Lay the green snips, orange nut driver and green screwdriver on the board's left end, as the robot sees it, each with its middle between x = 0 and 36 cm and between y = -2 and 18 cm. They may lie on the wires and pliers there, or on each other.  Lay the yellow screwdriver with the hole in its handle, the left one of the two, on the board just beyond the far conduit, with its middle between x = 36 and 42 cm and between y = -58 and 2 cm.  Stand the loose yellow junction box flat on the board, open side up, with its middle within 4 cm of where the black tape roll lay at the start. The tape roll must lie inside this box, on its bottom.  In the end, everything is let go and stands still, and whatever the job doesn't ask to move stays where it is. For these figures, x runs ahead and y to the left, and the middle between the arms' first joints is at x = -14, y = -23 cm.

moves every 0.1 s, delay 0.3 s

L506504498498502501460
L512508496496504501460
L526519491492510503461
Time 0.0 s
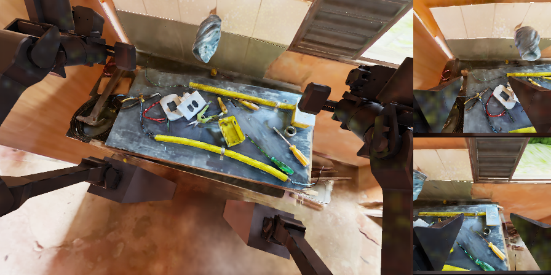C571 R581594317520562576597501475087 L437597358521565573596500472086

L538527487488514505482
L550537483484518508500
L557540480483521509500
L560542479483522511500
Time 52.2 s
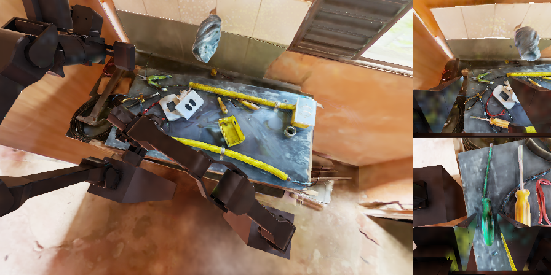C571 R440657305463591517541500591038 L437597357521566573596500472086

R559491503498489495516
R568499506499487494500
R572504507499485494500
R573503507499485493500
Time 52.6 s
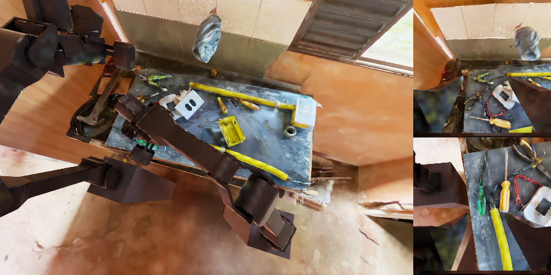C571 R454643303464592513535500594068 L437597357521566573596500472086

R572503506499485493500
R572503506499485493500
R572502507499485494500
R572502506500485493500
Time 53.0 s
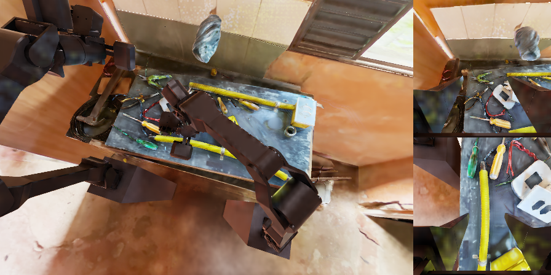C571 R483644307470595505515499599067 L437597357521566573596500472086

R573502506501485493500
R573502507501485493500
R573503507500485493500
R572502507501485494500
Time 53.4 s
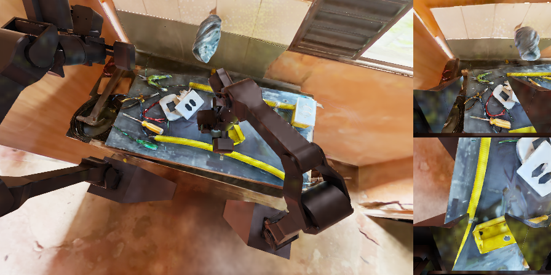C571 R512644310478598499495500600067 L437597357521566573596500472086

R572501507502485494500
R573502508502485493500
R573503508502485493500
R573504508502485493500
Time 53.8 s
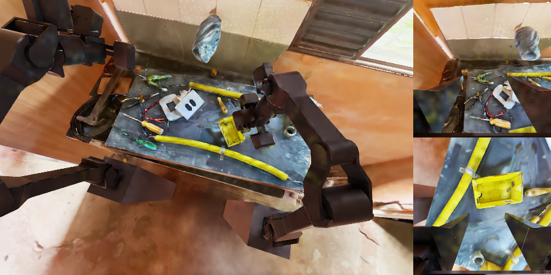C571 R541644313487599497474500597067 L437597357521566573596500472086

R564506506502487495500
R557508506502489495500
R538507504501492497500
R525505503501495498500
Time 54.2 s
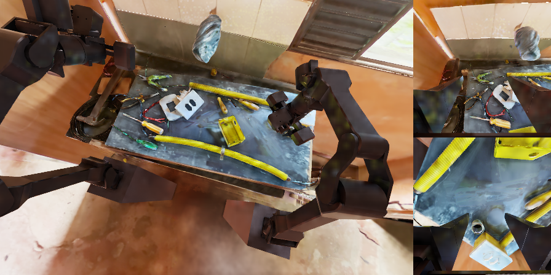C571 R570645316496600498455500589067 L437597357521566573596500472086

R510503502
R503501501
hold
hold
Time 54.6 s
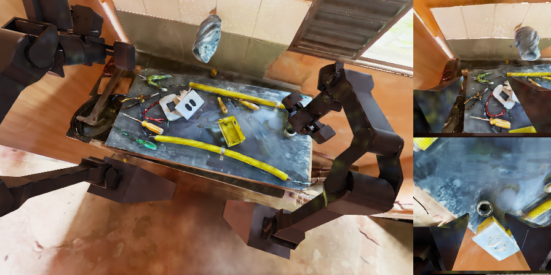C571 R585648318500600500447500585067 L437597357521566573596500472086

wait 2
R500510499
R500519499500499500500
R499529499
R499534499
R500527500
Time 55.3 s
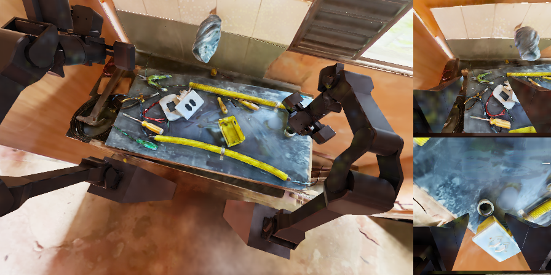C571 R585650318500600500446500584067 L437597357521566573596500472086

R500518500
R500508500500500500460
R499504498499500500460
R500500500500500500460
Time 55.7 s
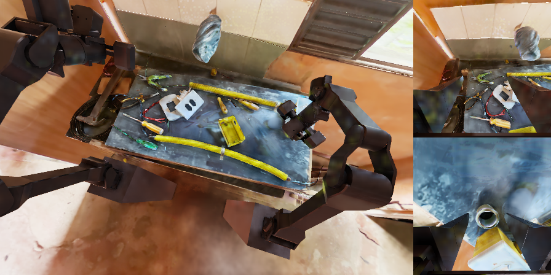C571 R585661318500600500446500584067 L437597357521566573596500472086

R500500500500500500464
R500500500500500500464
R500500500500500500464
R500492499
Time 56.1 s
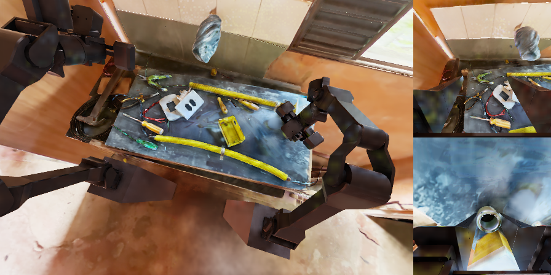C571 R585662318500600500446500584037 L437597357521566573596500472086

R499482500
R498467500
R495456500
R477466501501502500490
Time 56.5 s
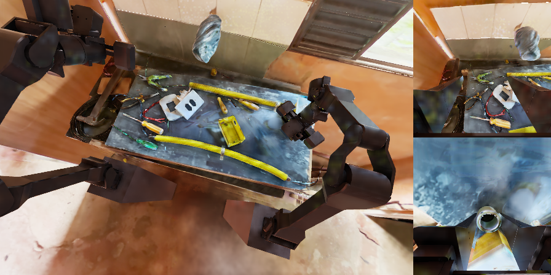C571 R585660318500600500446500584037 L437597357521566573596500472086

R460483499500504500490
R440496499500505500490
R429499497500506500490
R423500497500507501490
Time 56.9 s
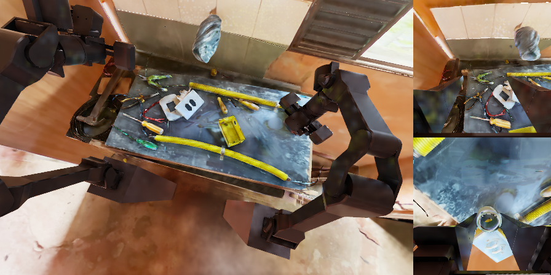C571 R579647317500600500447500585036 L437597357521566573596500472086

R423500498500507501490
R430500499500507500490
R435500499500506500490
R455500499500505500467
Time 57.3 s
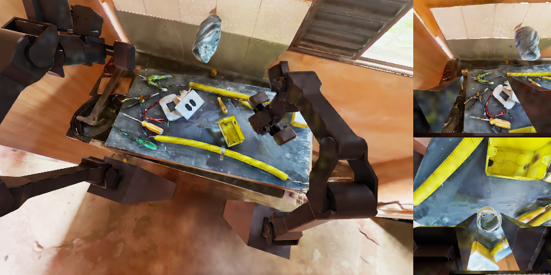C571 R550646316500600500454500589036 L437597357521566573596500472086

R470500499500503500478
R488500500500501500479
R495499500500500500479
hold
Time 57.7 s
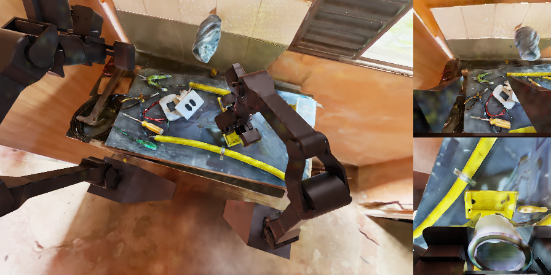C571 R527647316500600500461500592022 L437597357521566573596500472086

hold
hold
hold
hold
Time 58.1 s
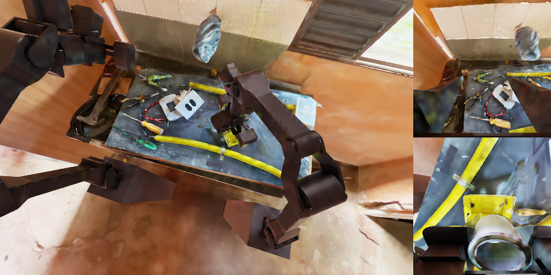C571 R525647315500600499461501592022 L437597357521566573596500472086

R503506503500501501490
R506511506500503501490
R505521504
R501527502
R499527500
R499522500
